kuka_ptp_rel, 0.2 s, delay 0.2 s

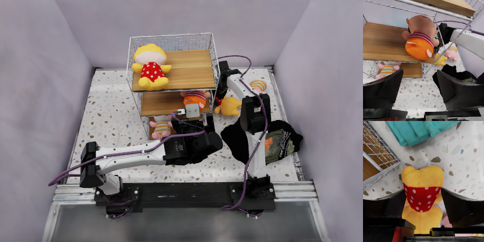R joints 12 134 112 -50 -13 -47, 490 -184 42, 24 29 -93, 86 -50 6, 88. L joints -80 93 86 -36 -72 -54, 220 -44 305, 98 -5 -21, 0 -98 21, 88. Camera -150 6 980, 47 0 -88, -1 -100 -1

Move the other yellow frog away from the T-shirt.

R: PTP_REL {A1 0.04, A2 0.21, A3 0.19, A4 -0.24, A5 -0.03, A6 -0.06}
R: GRIP(47.0)
L: GRIP(88.2)
